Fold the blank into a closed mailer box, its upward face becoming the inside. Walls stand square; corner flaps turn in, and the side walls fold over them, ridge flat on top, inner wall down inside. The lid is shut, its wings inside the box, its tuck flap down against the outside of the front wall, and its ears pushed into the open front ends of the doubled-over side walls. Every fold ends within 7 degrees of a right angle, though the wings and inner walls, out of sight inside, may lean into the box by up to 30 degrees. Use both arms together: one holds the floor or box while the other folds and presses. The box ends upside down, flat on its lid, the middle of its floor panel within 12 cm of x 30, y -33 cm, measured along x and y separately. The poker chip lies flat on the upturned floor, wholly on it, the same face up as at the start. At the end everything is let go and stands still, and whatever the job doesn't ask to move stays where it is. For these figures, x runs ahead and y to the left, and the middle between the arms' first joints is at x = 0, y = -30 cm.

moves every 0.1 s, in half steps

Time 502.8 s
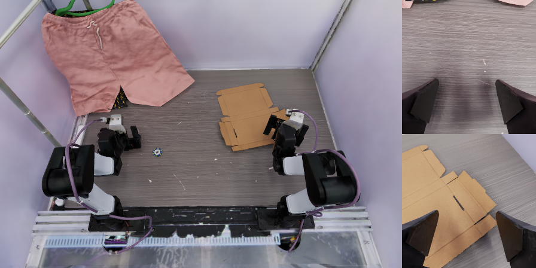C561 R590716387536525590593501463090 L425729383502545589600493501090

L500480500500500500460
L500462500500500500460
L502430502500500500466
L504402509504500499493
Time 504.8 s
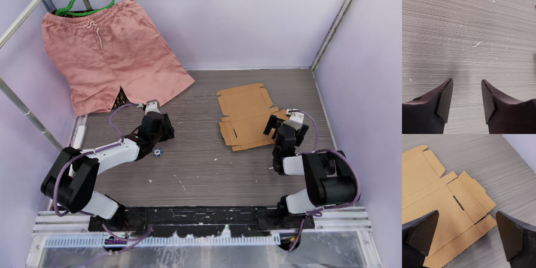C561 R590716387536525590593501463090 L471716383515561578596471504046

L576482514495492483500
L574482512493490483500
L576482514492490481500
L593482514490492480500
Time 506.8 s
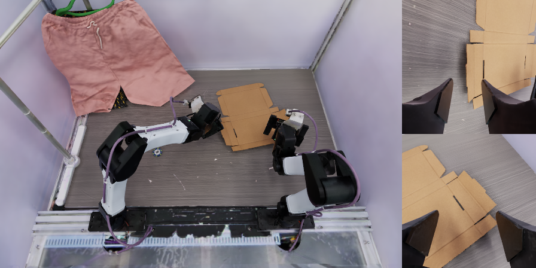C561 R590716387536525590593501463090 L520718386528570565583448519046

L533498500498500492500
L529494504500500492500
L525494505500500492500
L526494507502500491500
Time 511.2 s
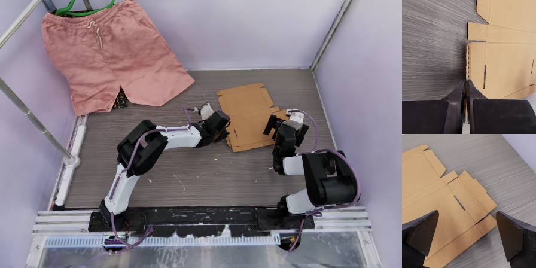C561 R590716387536525590593501463090 L529731388530569565582446520002

hold
L502496502
L502496502
L502496502
L502496502
L502496502
L502496502
L502496502
L502496502
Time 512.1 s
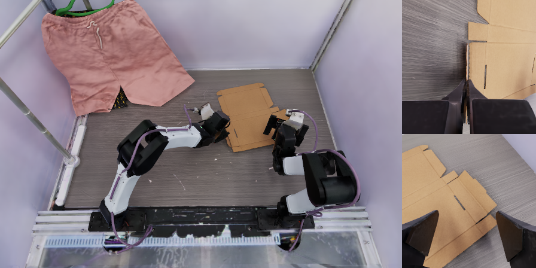C561 R590716387536525590593501463090 L529731388530569566582446520001

L502496502
hold
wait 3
L482498491
L466496484498502500500
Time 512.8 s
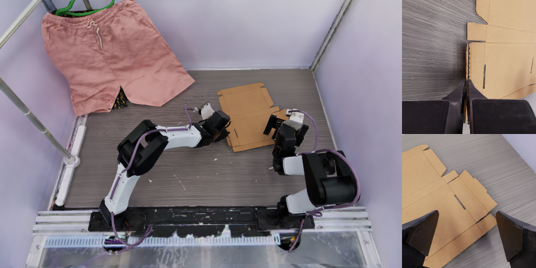C561 R590716387536525590593501463090 L530730388530569566582446520001

L440496473498506500500
L415492462498510500500
L413488462498510500500
L410488467500510500500
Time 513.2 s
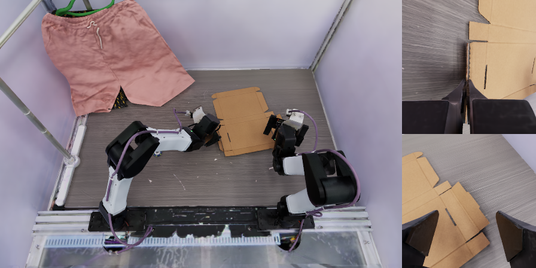C561 R590716387536525590593501463090 L520731383532570563582446518001

L412488468502512500500
L420488467504512499500
L418486465504514499500
L416488466504514497500
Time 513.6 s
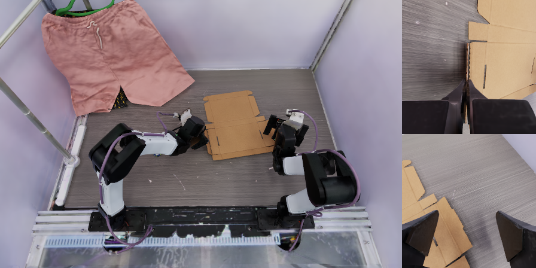C561 R590716387536525590593501463090 L508730378534571562583446515001

L422490466504514497500
L420490465504514497500
L422488464504516497500
L426490464504516499500
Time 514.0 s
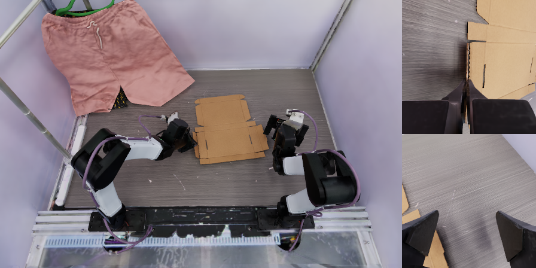C561 R590716387536525590593501463090 L495730374537570561583446512001

L421492462502516500500
L425494460502516500500
L428500457502516500500
L448502465502514500500
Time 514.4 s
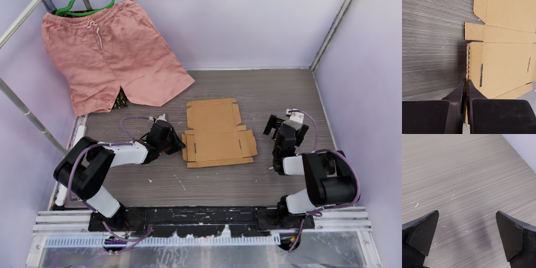C561 R590716387536525590593501463090 L484728371540570560583445509001

L461502467502514500500
L466504470500514500500
L463504469500512500500
L464504470500510500500
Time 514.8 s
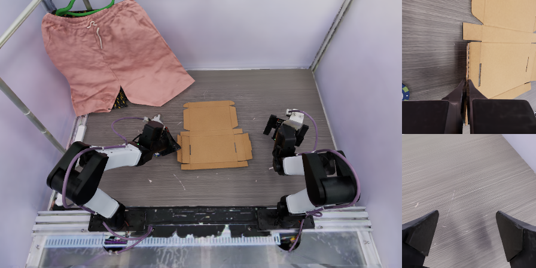C561 R590716387536525590593501463090 L480728370542569559583445505001

L469506467498510500500
L475510468498508500500
L475510468496508501500
L475512468496508501500
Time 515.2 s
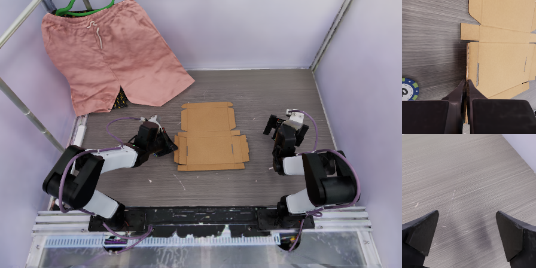C561 R590716387536525590593501463090 L477727369543568559583444503001

L473512469496508501500
L473514469496506501500
L480514469496506501500
L486514470496506501500
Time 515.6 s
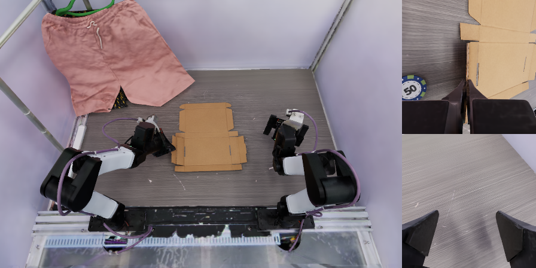C561 R590716387536525590593501463090 L475727368544568559583444503001

L489512474496506501500
L491512473496504501500
L491512473496504501500
L491512473496504501500
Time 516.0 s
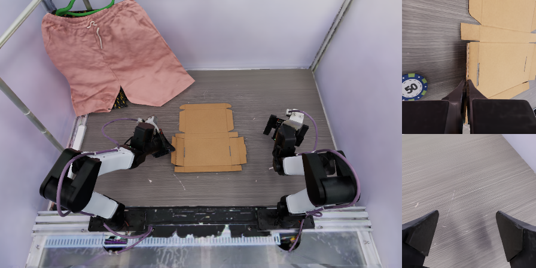C561 R590716387536525590593501463090 L474727367545568558583444502001

L492510479496504501500
L495508487
L496506493
L499506494
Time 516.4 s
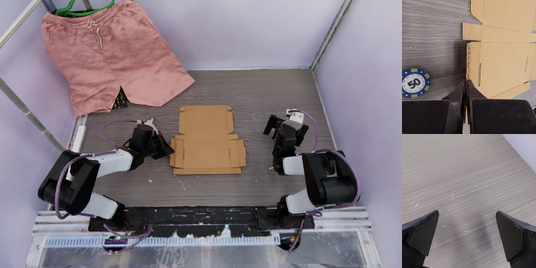C561 R590716387536525590593501463090 L474728365545568557583444501001

L499506494
L499504496
hold
hold
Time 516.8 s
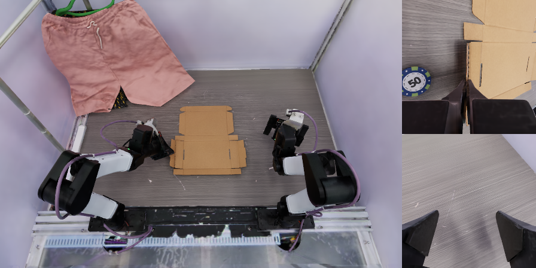C561 R590716387536525590593501463090 L473728365545569556583444501001

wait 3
L500502500499500496500
L498506500500500490500
L498508500501500484500
L499508504502498479500
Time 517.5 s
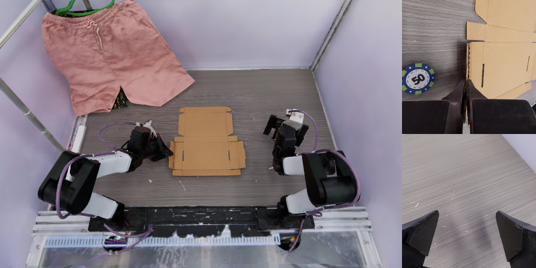C561 R590716387536525590593501463090 L472730363548568555581442502001

L504506507503498475500
L506504511503498475500
L508500511503498475500
L506500511504498479500
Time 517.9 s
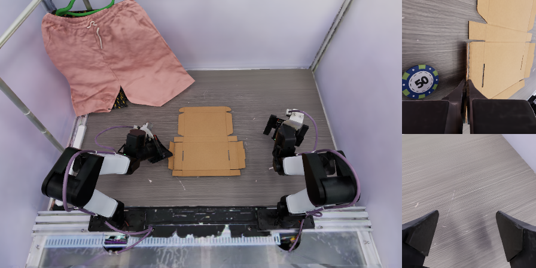C561 R590716387536525590593501463090 L472731363554563556575434502001

L506500509503498485500
L506498509502498489500
L506498509501498494500
L505498507499498494500
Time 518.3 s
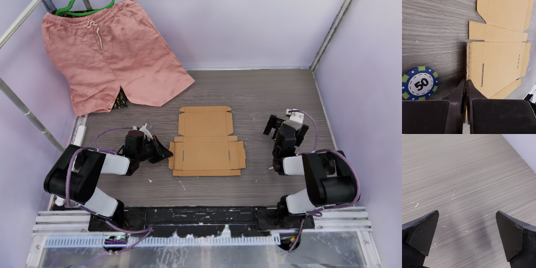C561 R590716387536525590593501463090 L472731363557560556572431501001

L504498507
L504498507
L501498506
L501498506
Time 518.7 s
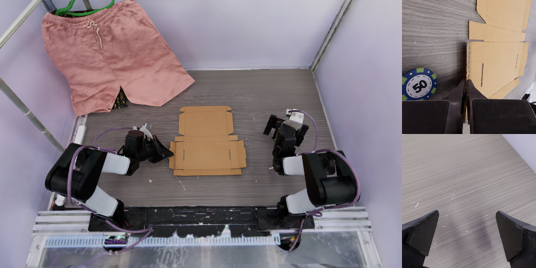C561 R590716387536525590593501463090 L472731364558559556571429502001

L501498504
L499498504
L499498504
L499498504
L499498504
L501498504
L501498504
L499498504
L499498504
L501498504
hold
L501498504
hold
R486500493497490496460 L496496503502498502514
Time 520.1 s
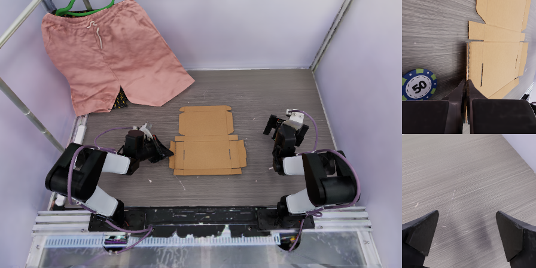C561 R590716387536525590593501463084 L473731364558559556571429502002

R475500485495478495460 L492492502502498502509
R446500466487454488467 L482480500500500502507
R421502452480434482493 L469470498501500504500
R399506440475414476500 L471454498501502514500
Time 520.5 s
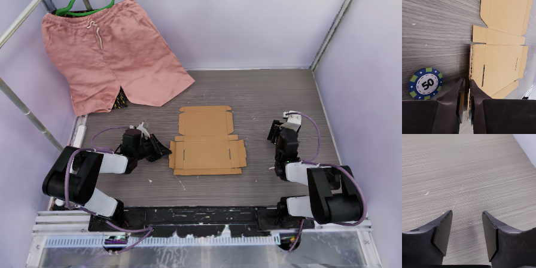C561 R584713384521525595598496480046 L469729365555560558571430505009

R384518431468402472500 L482444493500508520500
R374536421461396469500 L504444487495512538500
R371548413457392466500 L511456482488512551500
R370550409455390466500 L538484474480518563500
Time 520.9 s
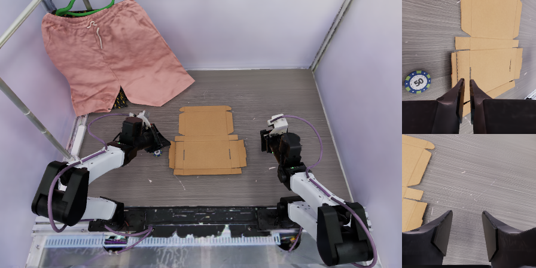C561 R568714375482537591595483526046 L472716369549565558580440500009

R374536411457390466500 L548506472475520572500
R375516415463390469500 L562530474472524583500
R377508412466390472500 L571542476469526592500
R382510407466392472500 L559538478475524589500
